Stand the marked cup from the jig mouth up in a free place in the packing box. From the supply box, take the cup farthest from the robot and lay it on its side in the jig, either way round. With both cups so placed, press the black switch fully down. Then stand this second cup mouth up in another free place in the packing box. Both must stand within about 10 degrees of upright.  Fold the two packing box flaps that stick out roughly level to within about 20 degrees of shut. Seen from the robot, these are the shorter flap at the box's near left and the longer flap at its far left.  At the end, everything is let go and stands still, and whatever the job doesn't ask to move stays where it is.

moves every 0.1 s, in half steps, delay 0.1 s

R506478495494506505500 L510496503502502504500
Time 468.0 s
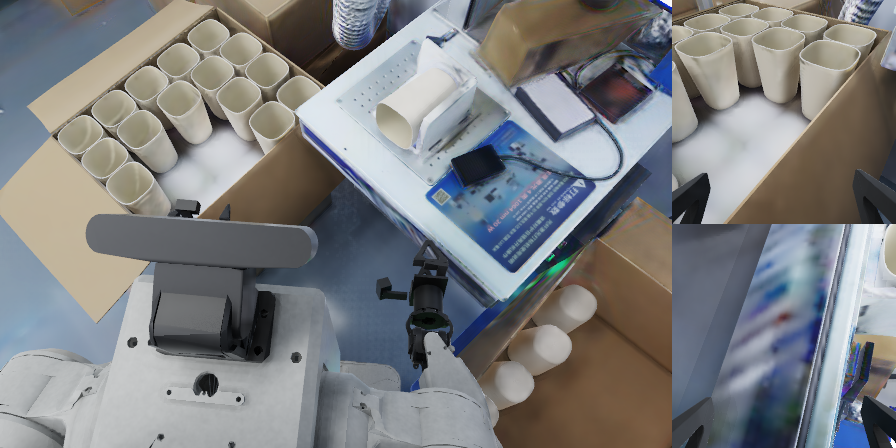C568 R539745330509537593502407537089e562712175 L417744361508536593600502490089e406733202

R513458489491514509500 L523492508505506510500
R517432486489518513500 L527490510507508511500
R517428484487520515500 L527486512509508511500
R515438485487518515500 L521488510507506509500
R519436486487520515500 L529488511507508511500
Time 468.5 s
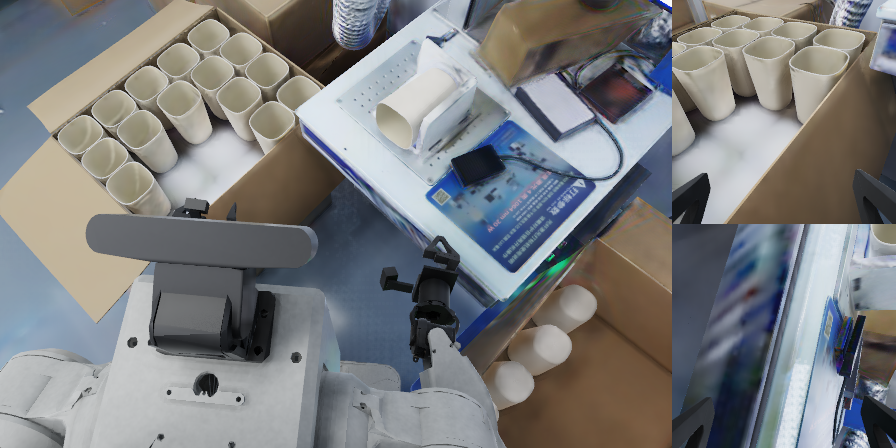C568 R542734327516547587515412545089e561713176 L422743362510533594599508486089e404733203

R525434486485522517500 L537484513509510515500
R522444494491518513500 L533486513509510513500
R530446493491514511500e468534523 L533486513511510513494
R543456486481516516500e463542533 L539484515512512517494
R565462488481512514500 L548482516512514521493
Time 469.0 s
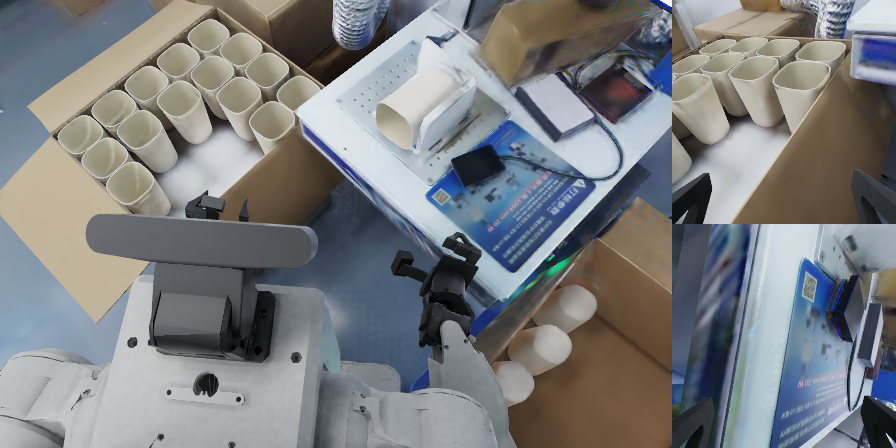C568 R549722323522562576534423553089e561717180 L429739364514528595596519480085e400734206

R566470494481500510500 L550478518514514521500
R570482492478494506500e539504537 L546478518514514519500
R568498492476494506500e533504531 L546480518514514519500
R570502496481496508500 L548480518514514519500
R574510493479496508500 L548480518514514519500
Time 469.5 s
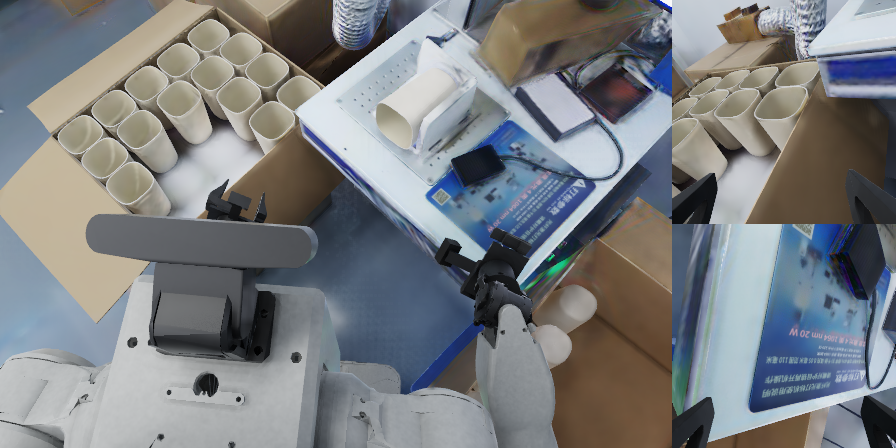C568 R566717321517576562541437566089e565720188 L441735368521522595589537472080e394736214

R576508491478494506500 L548478518514514519493
R576508493478494506500 L548478518514514521493
R574508493478496506500 L548478516512514521500
R576508493478496506500e577452511 L548480516512514521500
R576508493479494508500e585438507 L546480518514514519500
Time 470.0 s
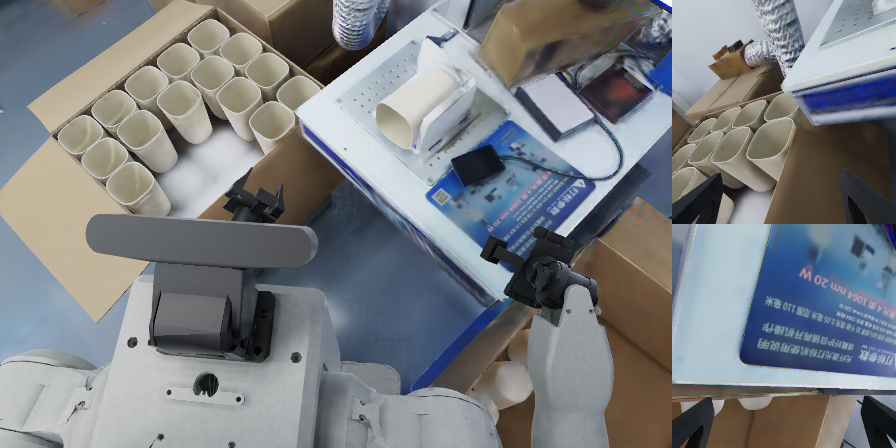C568 R583720319508587548542454578089e576717194 L453729371529516594578553467073e389738223

R579510489476494506500 L546482518514514519500
R579520487474494504500 L546482516512512521494
R571526490474494506500e571434508 L548480516512512521494
R567528490475494508500e575422507 L548480518514514519500
R575534489478486502500e566424502 L546480518514514519500
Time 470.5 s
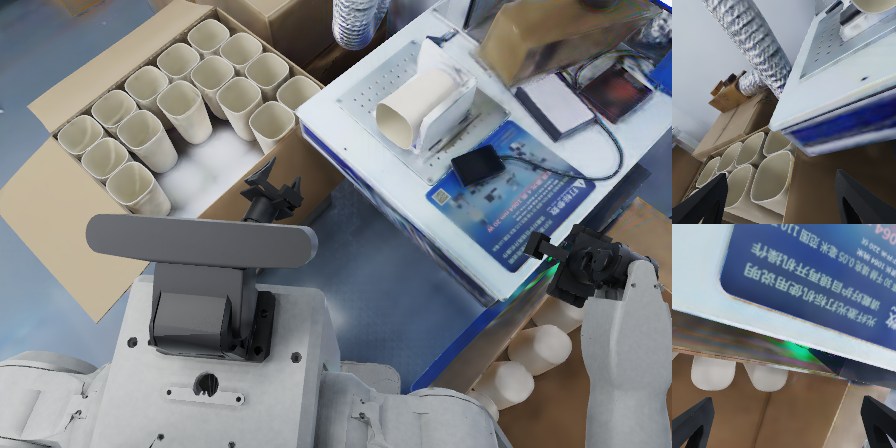C568 R600724317499595531541472587089e591706197 L465724374537512592565567465067e386739235

R578540491486480497500 L546480518514514521500
R563544488490478497500 L546480516514514521500
R551550487495472494500 L544480518514512519494
R549552492503466490500e503484486 L544482518514512519494
R547558492505462490500 L548482516512514519495
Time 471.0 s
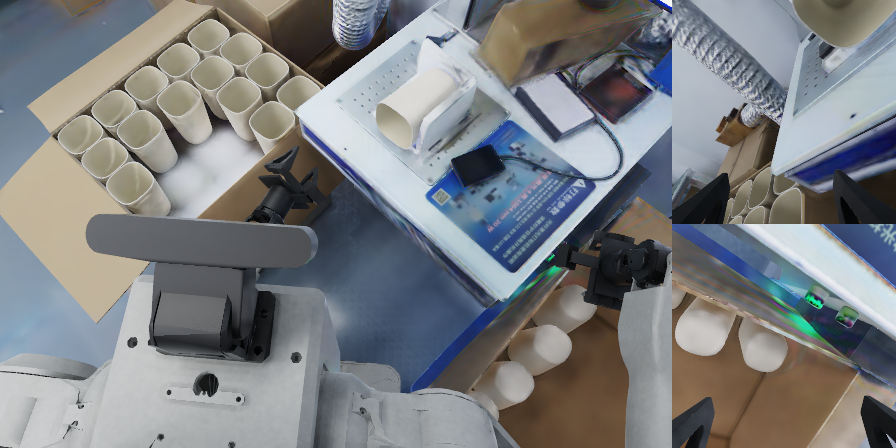C568 R616733316497597524522477595089e600696197 L477720377545509589550580466063e383739248

R545566486503462490500 L546480518512514521500
R541568488503464490500e483516493 L544478518514512521500
R537568489503464490500e478526498 L544478520516512521500
R532566497507466491500 L546480518514512519495
R534568495505466492500 L546482518514514519495
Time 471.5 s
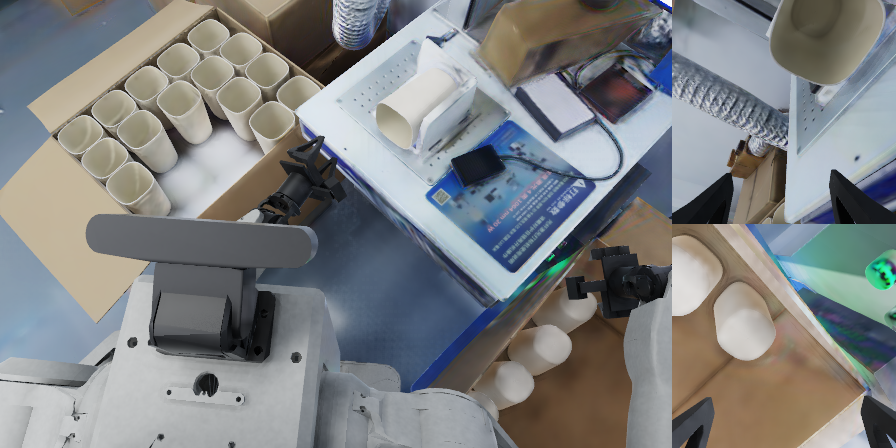C568 R626749315498596528486472595089e598696195 L488715380554509584532590470059e383738262

R536566493505466490500 L546478518514514519495
R537566491505464490500e496508504 L546480516514514521500
R531568491503464490500e503502506 L546478518514514521500
R528570494501466490500 L546478518514514519500
R518564496493468485500 L544480518516512519495
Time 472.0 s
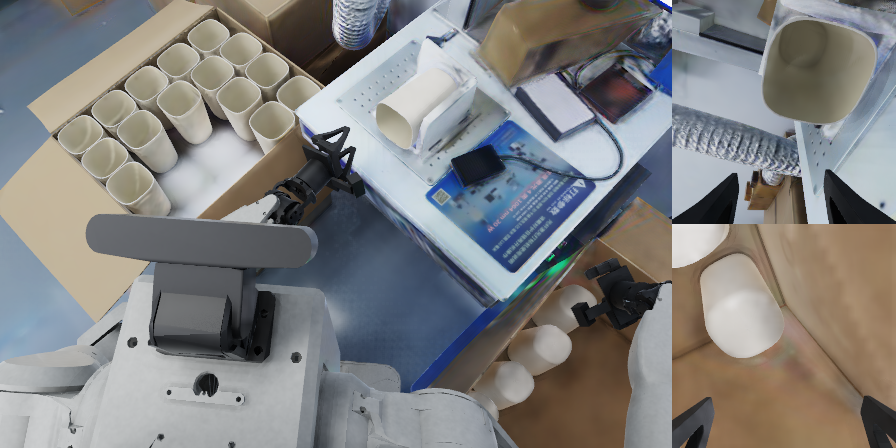C568 R634766314497594533455469584089e598697196 L500711383562510578515596476053e384736276

R518552500484472477500e549454532 L546480516516512519495
R513522509491484485500e550446526 L531488509509510513500
R511518509491484485500e551446530 L525488510507508511500
R512526501486482483500 L525488510507508511500
R506534495487484485500 L529494507507508511500
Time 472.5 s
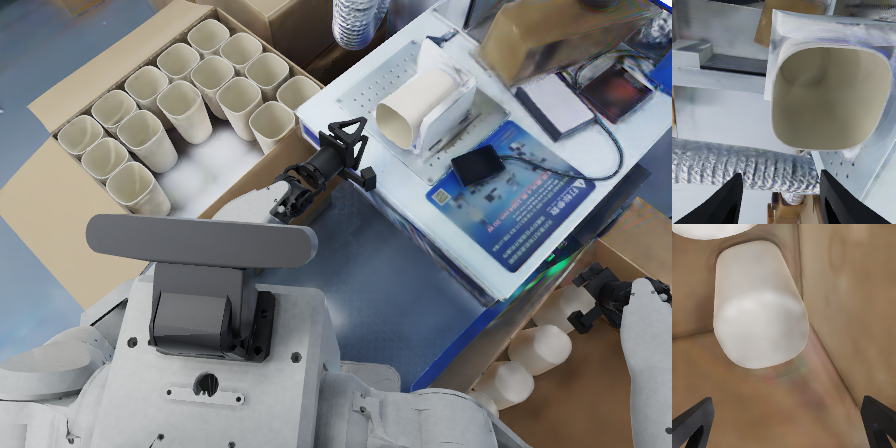C568 R636777315504597525437483575089e606690202 L507707386566512574501599483048e385732286

R504522502493490491500 L523488508509506507500
R505512506495492492500e528468524 L521492506507506505500
R505508508495492492500e533460527 L518498502505506506500
R511502509495490490500 L516498503505504508500
R510506503495492492500 L516496503505504508500
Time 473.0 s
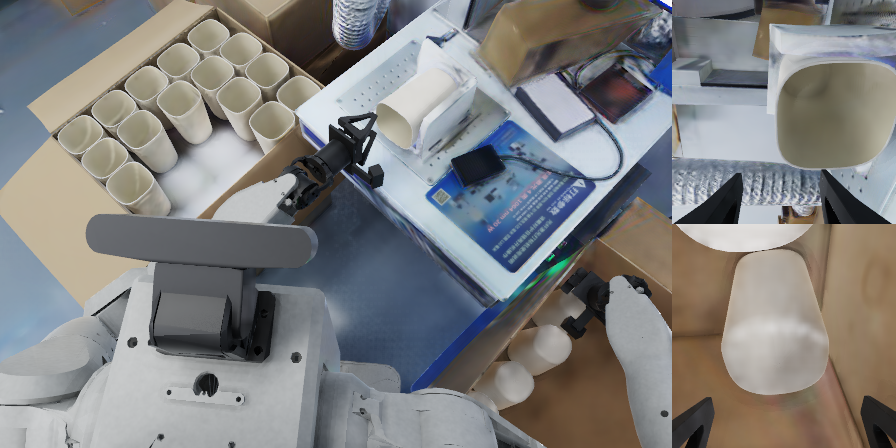C568 R636784314509598518429494570089e611684207 L512706387568513572495599487048e387731291

R504514500495492494500 L516496505505504506500
R500516500495492494500e518480522 L516496505505504506500
R502506504498496496500e520474520 L512500501502504504500
R511492507 L508500499
R511488509 L504502500
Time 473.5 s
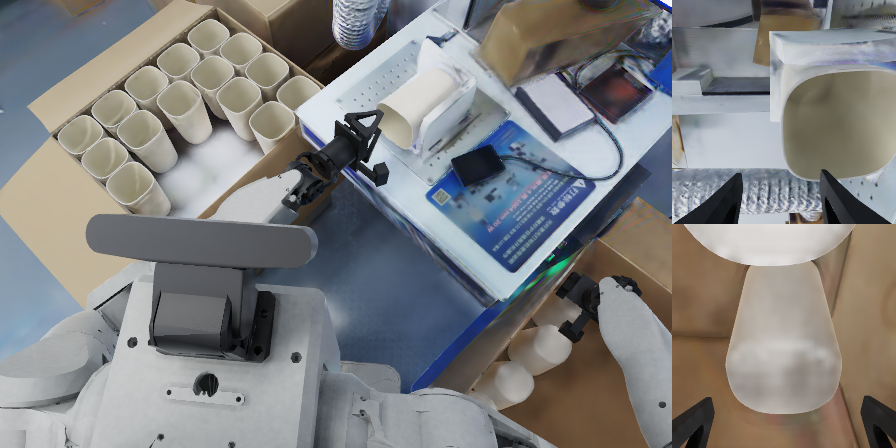C568 R635788313512598515425499566089e614681211 L514704388569514571491599489048e388730294

R504498502 L502504500
L504504500
L504502500
hold
hold
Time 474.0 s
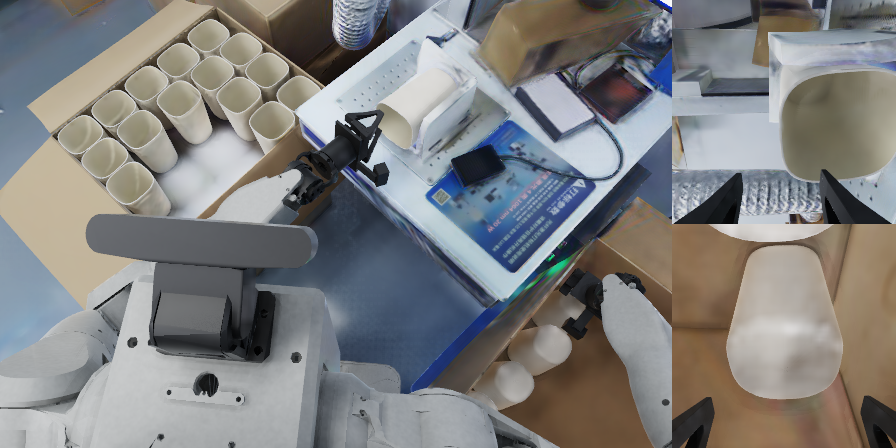C568 R637787314513598516425499566089e615681212 L514705388570514570491599489048e389730295

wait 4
R500518500500496500500 L513504511500500498492
R502538498502492502500 L526506522498502496492
R502544498502494502500 L545506536495502494488
R504538502e500510518 L556502543495504494493
R501522506e503502516 L543498532496502496500
R501516506 L532496525
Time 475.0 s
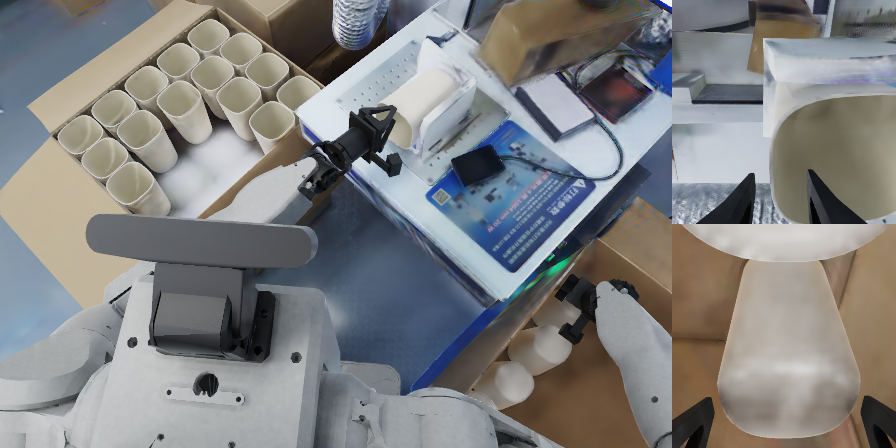C568 R636796313511598517422498563089e614683214 L523707395571514569493599487032e397729298

R509512511 L528498524
R505516510 L520506522
R498518504 L515502511
R494514499500500502460 L506496503502500498468
R496508498500500502460e502498504 L504496502502500498468
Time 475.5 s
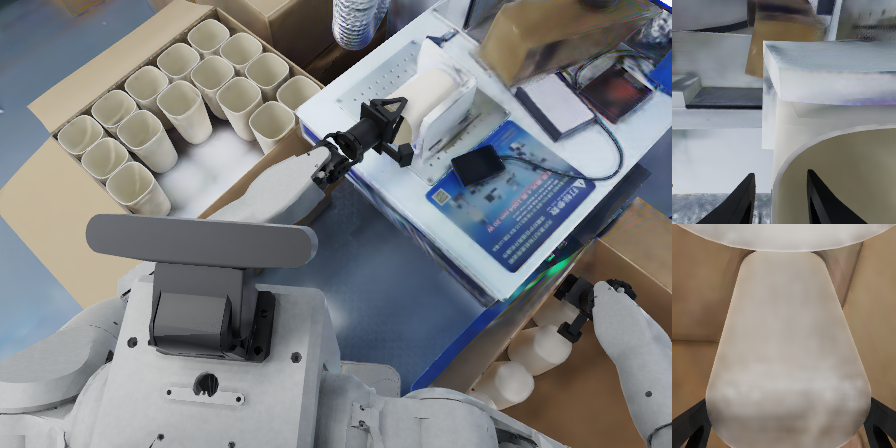C568 R638798315511598518423498563089e614685216 L528707400571514569494599486025e403729302

R496504498500500500460e504494504 L500500500500500500482
R496504496500500500460 L500502500
R498504496500500500460
R498504496
R496492498 L483478491
R496480496 L464456483
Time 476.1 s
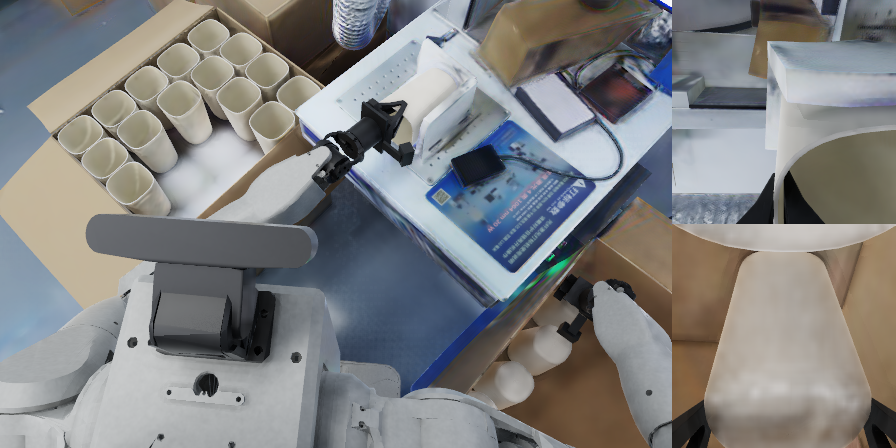C568 R638798315511598518422498563088e614684216 L528707399572514569494599487004e402728302

R499484494 L468460483
R504470496 L455460492500502502497
R506456499 L440466499497502508497
R506450499 L430458502499502508497
R505448493 L421454513501500510497
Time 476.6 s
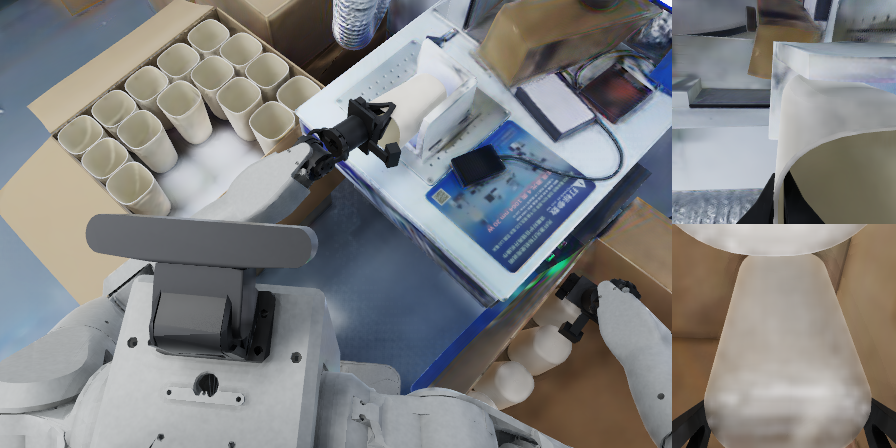C568 R637792314510598519423496564088e616679214 L519701395573520566489598482004e395727302

R503444488e517446490 L423462511499502512497
R501442486e506464475 L426468509497504514497
R504440482493506495490 L423468513497502514497
R502442480491514493490 L421466513497502514497
R496454478493518495490e470542454 L425464513499502512497
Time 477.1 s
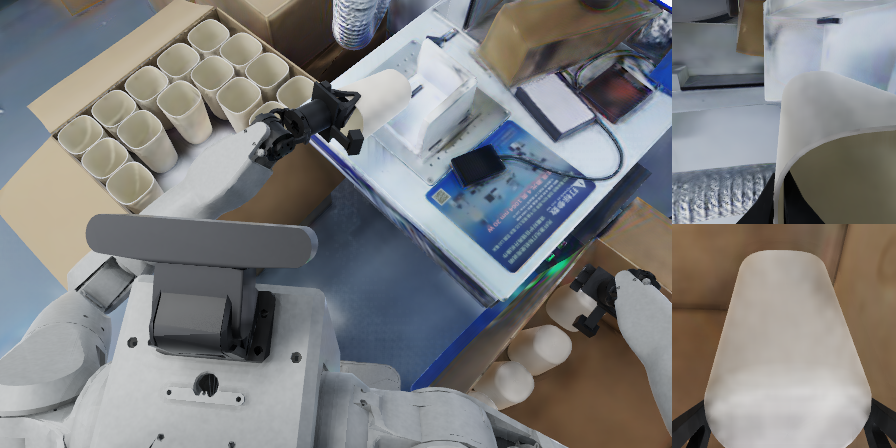C568 R640776315515597518425500566088e618671211 L502695397571533562476594477004e381720306

R498460478493518495490e462558455 L425468511497502512497
R502454482495522494490e462560459 L423472511497504514497
R502446496499520494490 L425472511497504514497
R505440506499518492490 L421476513497502514497
R508436503497518490490e481532494 L421480513497502514497
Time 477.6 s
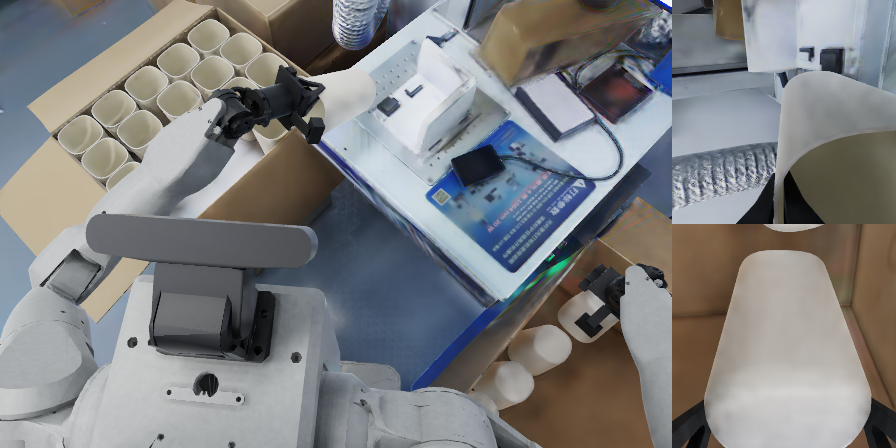C568 R640766309523597508438508578088e612680202 L484691399568545557463589473004e368712308

R506444497495518490490e477542492 L423484511497502514497
R498448498504516498490 L421488513493500515497
R496446498508514501490 L421492513491498515497
R504442498506512499490e475532484 L423492513491498515497
R501450492510510503490e466542479 L421498515491496513497
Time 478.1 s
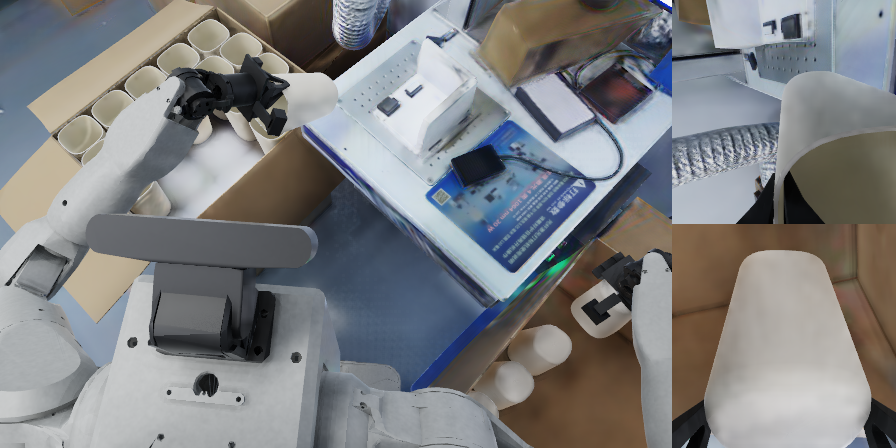C568 R642751309528596505450510586088e608686200 L467690400562559552451581467004e357704308

R494452497519508510490 L419504515489494513497
R492452495519506510490 L421508515487492513497
R493452491517504509490 L423512513487494515497
R491450493519504508490e464534477 L425512515487494513497
R491452491519504508490e460538479 L425512515487494513497
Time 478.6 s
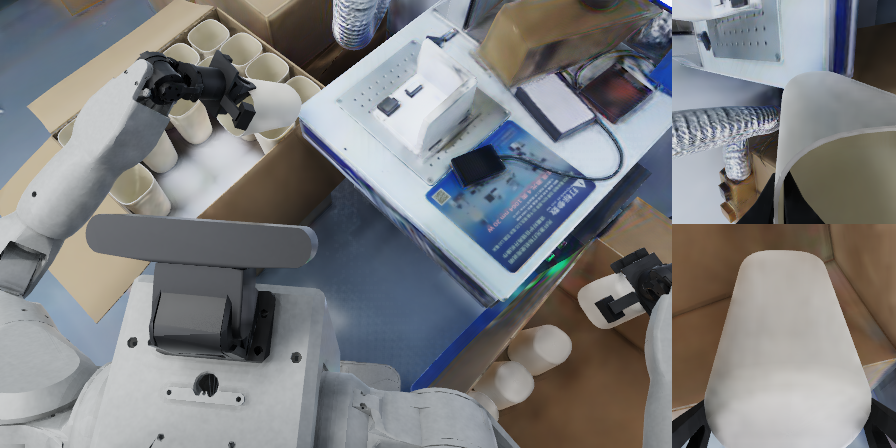C568 R641738308523596517455495589088e601692195 L449694402552572545443569456004e349698307

R489456491519506510490 L425516517487492513497
R488450495519506512490 L425518515487492513497
R494444497519504508490 L427518515489494513497
R494446497519504508490 L427518515487494513497
R491450493519504510490 L425520513487494513497
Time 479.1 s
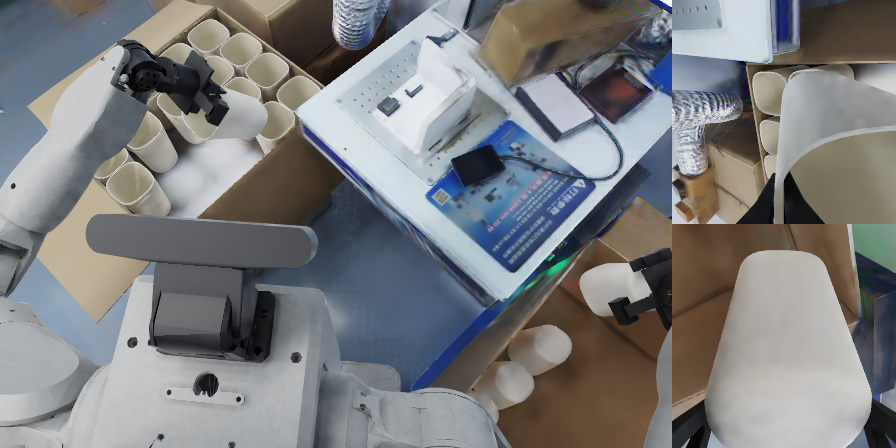C568 R640726307516593532461476589088e594698190 L432701404541583537437555445004e344693306

R491452493519506510490e473524492 L429520512487494513497
R493450493519506508490e476524496 L427522513487494513497
R492448497519504508490 L427520513487494513497
R494446497519504508490 L429520512487494513497
R492446497519504508490 L431520512487494513497
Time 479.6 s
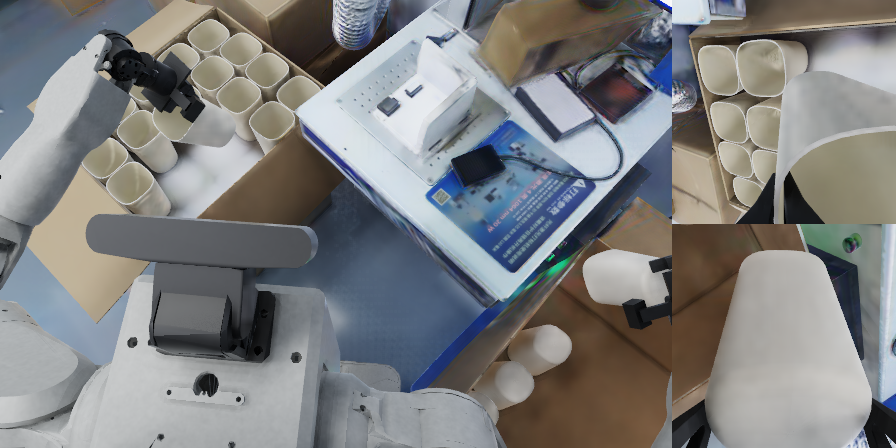C568 R638714305509588546468459586088e589702188 L415707406529592527434540437004e341689306

R492452499517504509490 L437516514489494511497e480466504
R494460499515504507490 L447512511491494509497e478464502
R496468498512504505490e486516505 L449500511495494508497
R496474498510502503490e489516507 L463492511498496504497
R496478500508502503490 L473498508498498504497
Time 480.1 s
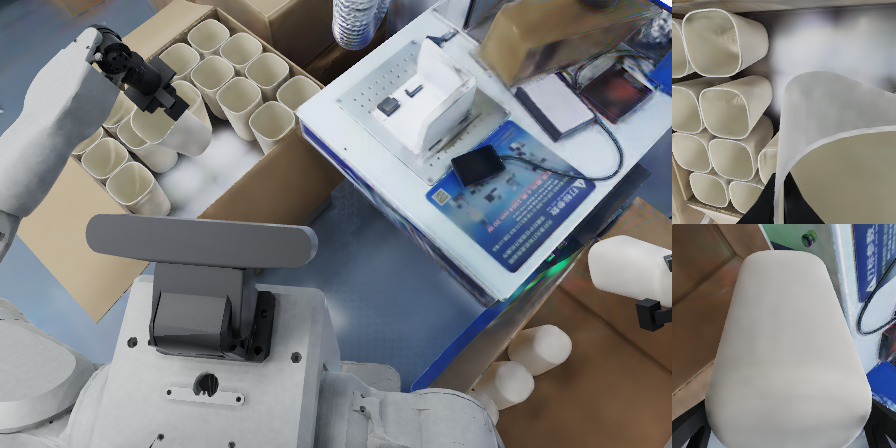C568 R637705304506583556474447581088e586704187 L403713408519596519433527431004e338684306

R498480500506500501490 L476504506496498504497e488476503
R498480500506500501490 L478502506e486472503
R498482502 L477492508500496502497
R496484500506502501490 L475488510500496502497
R498484500506502501490 L479494508498498504497
